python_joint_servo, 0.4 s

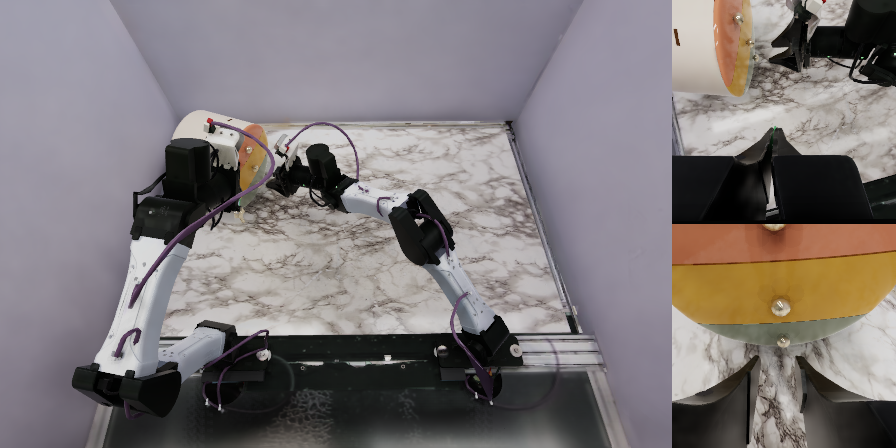R joints 43 144 110 22 -25 -4, 457 211 120, 37 91 -19, 92 -39 -2, 37. L joints -12 61 76 -51 3 2, 280 245 315, 78 -21 -59, -25 -97 0, 2. Camera -173 44 954, 50 -1 -87, -2 -100 0
right.servo_j([0.749, 2.508, 1.926, 0.382, -0.429, -0.066])
right.gripper.move(0.037)
left.servo_j([-0.209, 1.066, 1.335, -0.898, 0.059, 0.037])
left.gripper.move(0.002)

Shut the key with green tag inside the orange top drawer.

right.servo_j([0.753, 2.455, 2.057, 0.359, -0.424, -0.014])
left.gripper.move(0.000)
